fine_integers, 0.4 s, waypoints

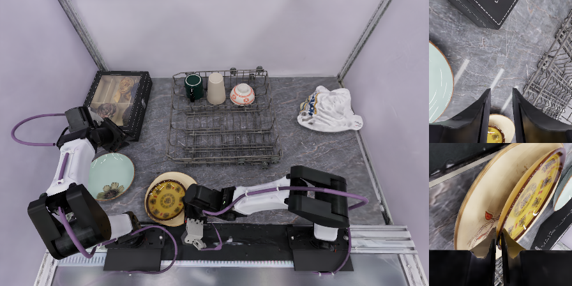R 118 143 38, 6 66 -74, 5 74 67, 5. L 315 354 137, 62 -10 -78, 53 -67 52, 25. Camera -109 15 853, 49 3 -87, 1 -100 -3
11801,14338,3803,1073,28975,11080,545,31464,35425,13661,24558,10312,8016,2474

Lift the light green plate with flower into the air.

12410,13314,7300,1216,29050,11039,0,24548,37679,11820,22306,13017,7072,2450
